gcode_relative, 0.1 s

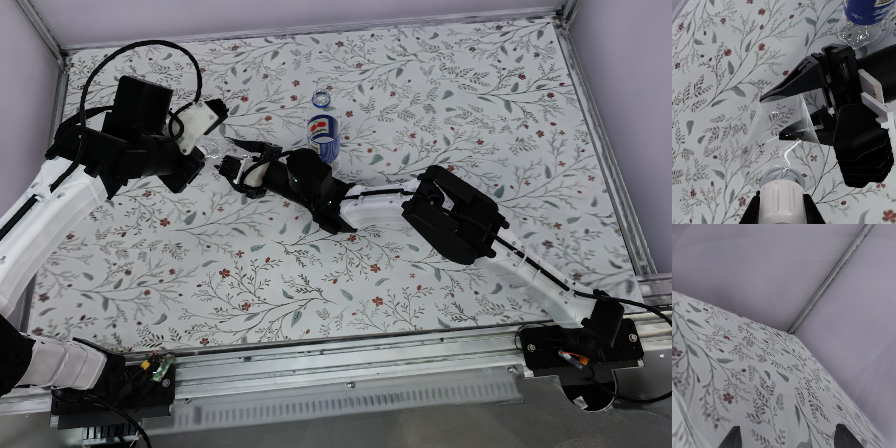R 394 193 88, 53 85 2, 69 -45 57, 53. L 330 227 191, 49 -26 -83, -74 -62 -24, 26. Camera -166 30 949, 42 -3 -91, -9 -100 -1

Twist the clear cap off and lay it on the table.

T1 G91 G1 X0.0 Y0.0 Z0.0 A0.0 B0.0 C0.0 S45.8
T2 G91 G1 X-0.3 Y0.6 Z1.0 A-5.1 B3.3 C9.0 S15.7
